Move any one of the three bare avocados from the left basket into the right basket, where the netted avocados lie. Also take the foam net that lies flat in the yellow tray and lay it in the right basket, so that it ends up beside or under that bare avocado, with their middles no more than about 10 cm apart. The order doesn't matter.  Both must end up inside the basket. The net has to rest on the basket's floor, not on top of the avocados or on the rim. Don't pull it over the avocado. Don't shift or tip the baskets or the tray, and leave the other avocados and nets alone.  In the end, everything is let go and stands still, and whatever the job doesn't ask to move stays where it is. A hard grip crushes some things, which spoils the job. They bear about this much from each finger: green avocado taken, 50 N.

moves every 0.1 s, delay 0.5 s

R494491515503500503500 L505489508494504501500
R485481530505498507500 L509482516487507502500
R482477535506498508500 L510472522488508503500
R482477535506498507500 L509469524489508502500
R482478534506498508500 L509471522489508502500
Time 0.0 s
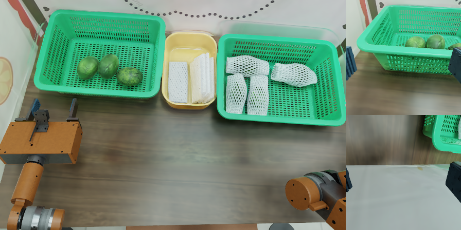C571 R622659283498595531495469595088e585655265 L430672318500536593600499501088e426682183

R482477534506498508500 L508470522488508503500
R482477534506498507500 L508470523488508503500
R482477534506498507500 L508470523489508503500
R488487519503498504500e499492505 L504482514494504501500
R494496504e504502501 L499494506
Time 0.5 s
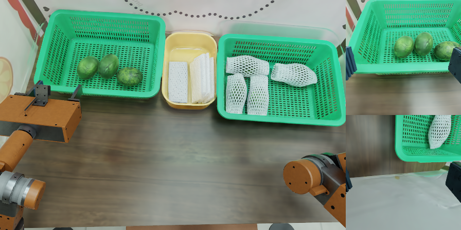C571 R617650298487591540500460592088e579645272 L436662326511556582599500487088e412680216

R497499500 L499502500
R497499500 L499502500
R497500500 L499502501
R496500500
R497499500
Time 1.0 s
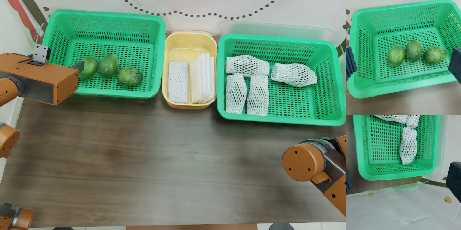C571 R610641313477585548504452588088e574635277 L440649335518569570597500475088e405665249

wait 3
L503501501499501501500e502499503
L511505505498504502500e505498507
L521509511497508503500e509496512
L530513515495511505500e513493518
L539515518495515507500e517490523
L548516519494518508500e521487526
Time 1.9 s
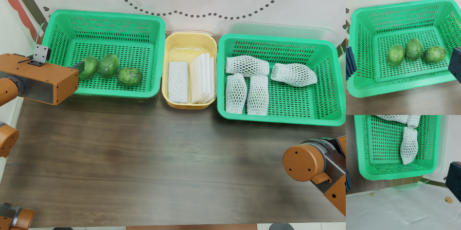C571 R610641313477585547504452588088e575635277 L440650335518570569597500475088e406665250

L554518518494520509500e524484529
L557518516494523510500e526481530
L558518513493524511500e529477532
L558516511494524512500e530473532
L556514509495525512500e531470531
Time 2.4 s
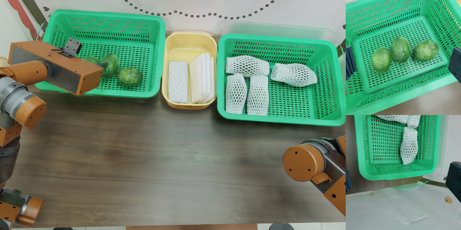C571 R610641313477585547504452588088e575635277 L455658342523578558589506455088e412661259

L550512507495524512500e531468528
L544510504496523513500e531466526
L537507503497522513500e531465523
L529505503497520513500e529465519
L522504504498517512500e527466516
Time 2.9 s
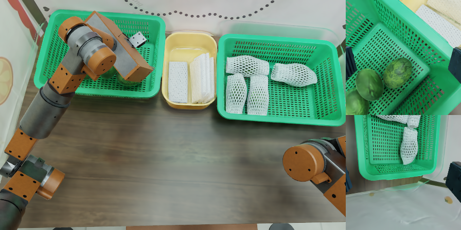C571 R610641313477585547504452588088e575635277 L485668350527590535558514420088e426649275

L516501505498514511500e523469513
L511499504499511509500e521473509
L507498504500509507500e516479506
L504498503499507506500e512484504
L502498502499503503500e508490503
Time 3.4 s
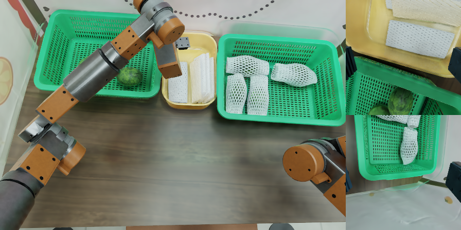C571 R610641313477585547504452588088e575635277 L506674352515597518516516403088e442632288

Le501497501
hold
hold
hold
hold
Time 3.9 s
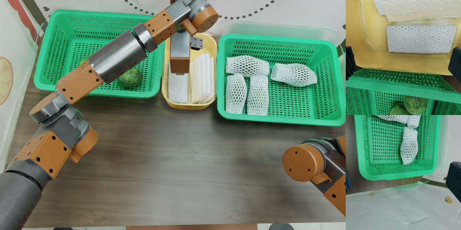C571 R610641313477585547504452588088e575635277 L510674354504599514496514401088e451620292

L500505504501500500470
L499509508502500500470
L499510509502500500480
L500511509502500500492e511511494
L500511508e513512493
L502512506501499500500
L500510509
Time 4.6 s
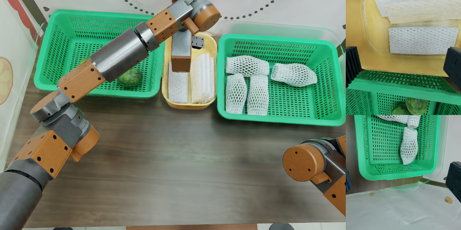C571 R610641313477585547504452588088e575635277 L511675355504599515496515401073e452620292

L500509508
L500509507501500500469
L500510507502500500469e505507496
L500512507502500500479e506507496
L501513506501499499491
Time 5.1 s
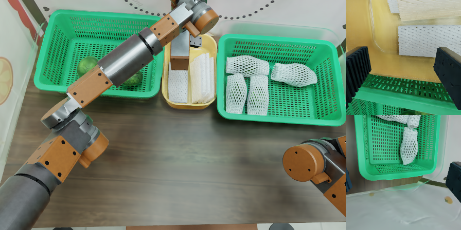C571 R610641313477585547504452588088e575635277 L510681360504598519497519402060e455623290

L500511507
L499511507501500500500
L499511507
L500509505
L500508504501500500471
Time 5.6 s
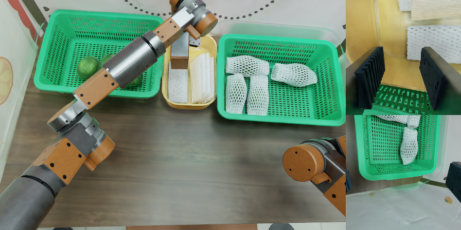C571 R610641313477585547504452588088e575635277 L510686365504598522497522402032e458624289

L500508503501500500471
L500509502500500500481
L500508503500500500494
L500506502
L500506502
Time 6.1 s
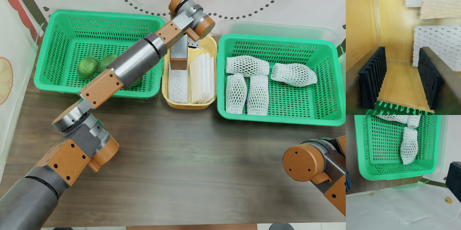C571 R610641313477585547504452588088e575635277 L510692368504597523498523403025e460624289

L500506502
L500504502
L500504502
L500504501501500500500
L500504501e503504498
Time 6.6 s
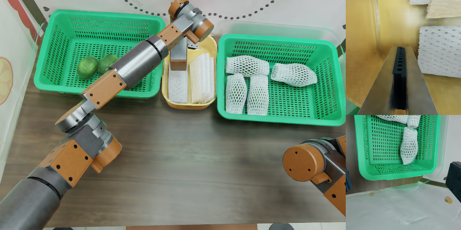C571 R610641313477585547504452588088e575635277 L510696370504597523498523403000e461624288

L500505501
L501504500
L500503501
L500503502
L500503501
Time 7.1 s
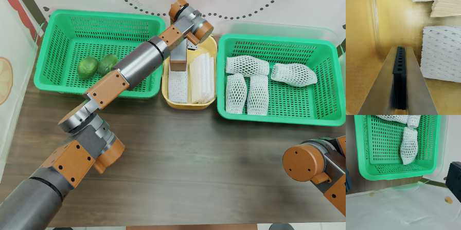C571 R610641313477585547504452588088e575635277 L510698371504597524498524403000e463624288

L500503501
L500504501
L500504501
L500502501
hold
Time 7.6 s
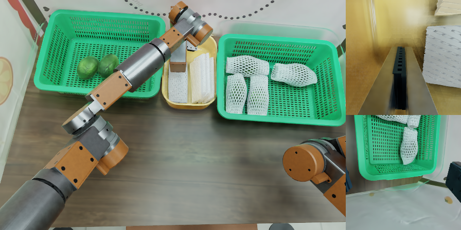C571 R610641313477585547504452588088e575635277 L510701371504597524498524403000e464624288

hold
hold
hold
R501500501e501500500
R503500504500500496500e501503499
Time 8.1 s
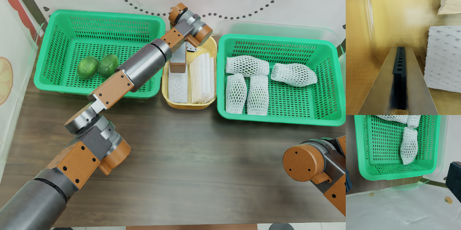C571 R610641313477585547504452588088e575636277 L510703372504597524498524403000e465623288

R505498509500500492500e502507496
R506497514501499488500e503510495
R505496517501498484500e503513492
R503496520502498482500e503515490
R499494524503497480500e503517488
R492494526503495478500e504518487
R485494528504494476500e504520484
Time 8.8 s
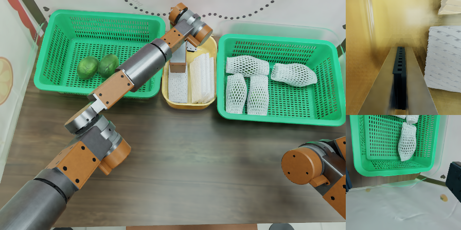C571 R610640316484586548499451587088e575637275 L510702372504597524498524403000e465623288

R476495529505492475500e504520483
R465498529505490475500e504520481
R453501527506488475500e503520480
R443507524506485475500e502520477
R434513519506483476500e501519477
